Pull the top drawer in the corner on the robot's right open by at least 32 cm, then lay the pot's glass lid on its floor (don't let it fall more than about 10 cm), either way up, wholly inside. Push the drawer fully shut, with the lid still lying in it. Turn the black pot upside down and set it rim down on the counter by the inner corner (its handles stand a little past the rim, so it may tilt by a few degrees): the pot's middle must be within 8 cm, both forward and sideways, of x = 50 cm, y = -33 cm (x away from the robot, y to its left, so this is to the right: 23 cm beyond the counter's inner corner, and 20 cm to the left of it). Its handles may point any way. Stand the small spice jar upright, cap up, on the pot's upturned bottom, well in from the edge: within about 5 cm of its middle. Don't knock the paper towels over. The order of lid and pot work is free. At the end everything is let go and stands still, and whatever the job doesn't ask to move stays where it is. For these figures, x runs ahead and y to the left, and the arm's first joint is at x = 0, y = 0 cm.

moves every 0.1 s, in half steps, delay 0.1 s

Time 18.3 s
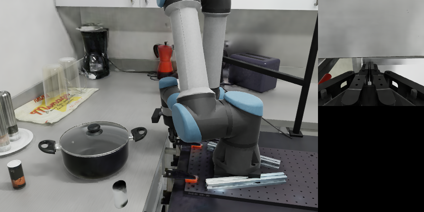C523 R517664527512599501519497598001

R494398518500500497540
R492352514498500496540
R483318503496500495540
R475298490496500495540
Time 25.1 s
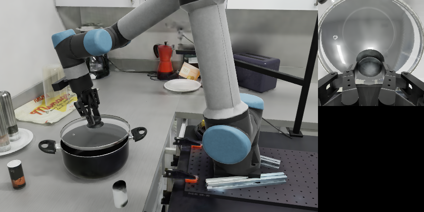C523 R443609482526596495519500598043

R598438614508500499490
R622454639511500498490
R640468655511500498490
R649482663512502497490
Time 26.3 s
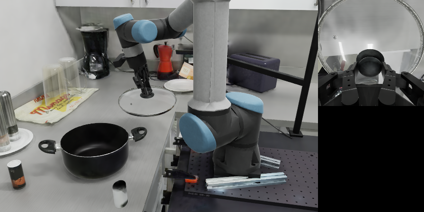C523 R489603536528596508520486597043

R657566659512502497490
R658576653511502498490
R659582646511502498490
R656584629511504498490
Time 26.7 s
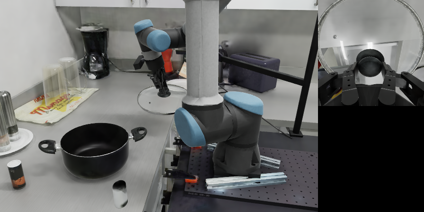C523 R507610555529595512520481596043

R652584614511504498490
R633574586510504497490
R616564561507504497490
R582544537504502498490
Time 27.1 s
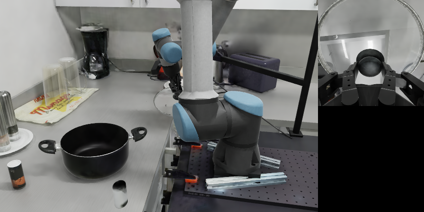C523 R525619570530594516521477595043

R554528521
R530516509
R515510503
R507506500
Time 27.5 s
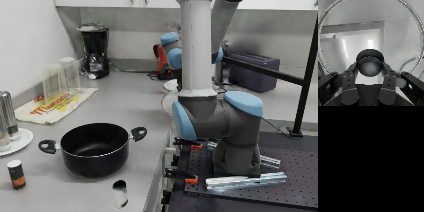C523 R532623574530594517522475594043

R506506499
R504504498
hold
hold
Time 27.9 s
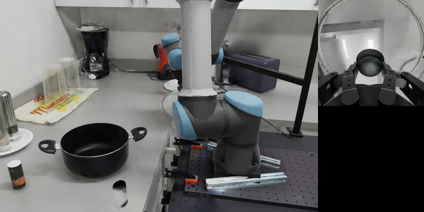C523 R533624574530594517522475594043

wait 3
R515508503503502500490
R533516506
R559530500506506499490
R581542497506508499490
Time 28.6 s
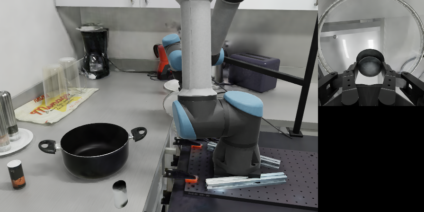C523 R535625574531594518522475594043

R591552476507512497490
R595558460510514497490
R580564437511520495490
R564570418512524497490
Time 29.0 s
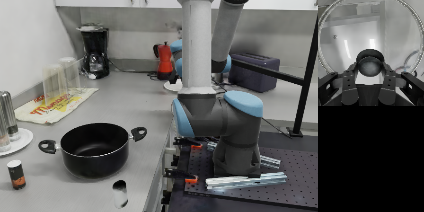C523 R545631572532593519526472592043

R539574405507528497490
R517578397500532500490
R505572410484528506490
R501564427471522513490
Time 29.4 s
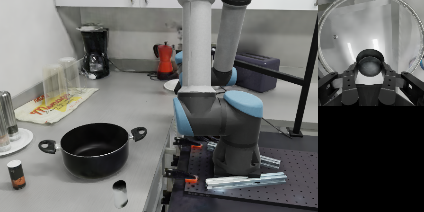C523 R551639561535592518536469588043

R506554450459514520490
R512550469451506524490
R528554488448498524490
R543560501448490524490
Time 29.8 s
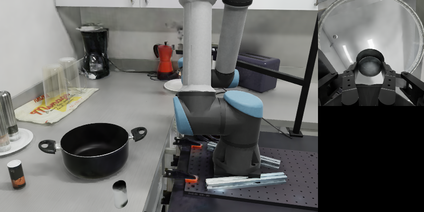C523 R551647554530595502543485589043

R559578513455482522490
R574592521463476518490
R572610527473472513490
R567624531483470507490
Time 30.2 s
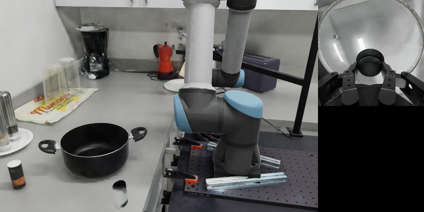C523 R558656555522596484538506592043

R548632537489470505490
R529638538496472502490
R513624537499476502490
R499608532500480500490
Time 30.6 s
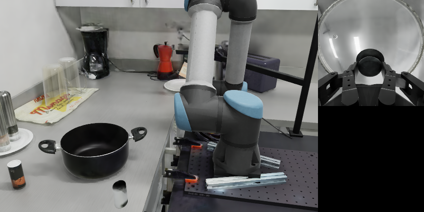C523 R564671558522596481526513596043

R494584525500486500490
R489566522500490500490
R491542516500494500490
R492526511
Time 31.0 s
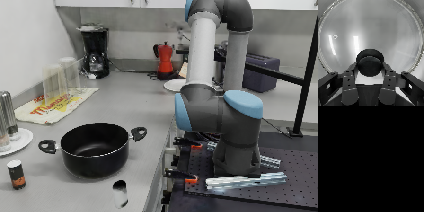C523 R564682561523596483520513597043

R494514508
R497506505
R497504505
R498502503
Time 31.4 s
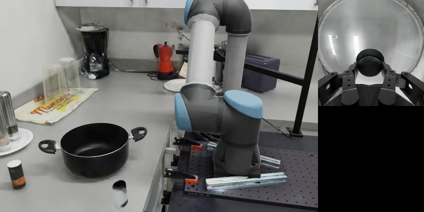C523 R564684562523596483519513597043

R498500503
hold
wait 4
R500500500500500500521
R500500500500500500521
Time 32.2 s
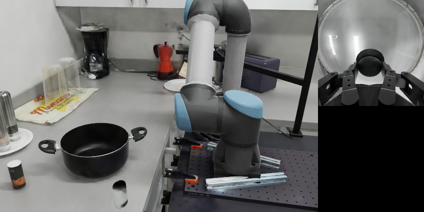C523 R563685563523596483519513597043

R497478500500500500521
R492456501500500500521
R473406500499500502520
R454364499
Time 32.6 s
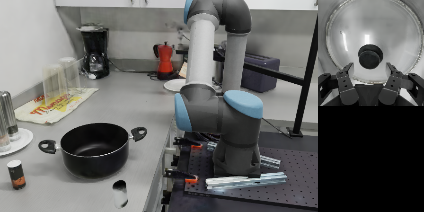C523 R563682563523596483518513597061

R430332491502500504500
R410316485505500503500
R392314469506500505500
R377316459508502506500
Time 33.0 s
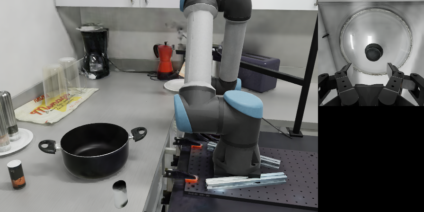C523 R556664563522596484518512598064

R380342451510502507500
R386364446510502507500
R418406456506502505500
R446442469
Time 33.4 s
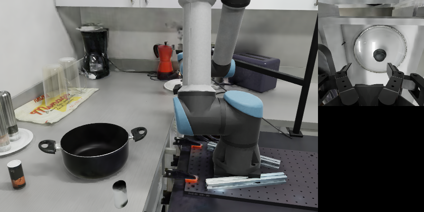C523 R542644558520597488518509598064

R471470479
R485486487
R491494491
R496498492
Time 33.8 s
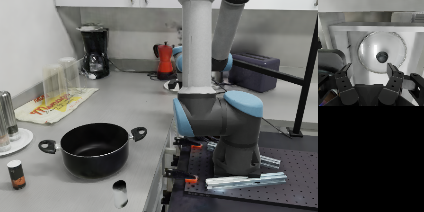C523 R537639556519598489518507598064

R499500494
hold
hold
hold
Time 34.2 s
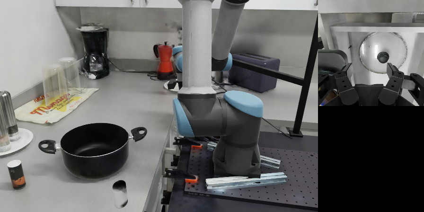C523 R536639555519598489519508598064

hold
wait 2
R486492485503500500460
R470482466504500501460
R443472425508500503460
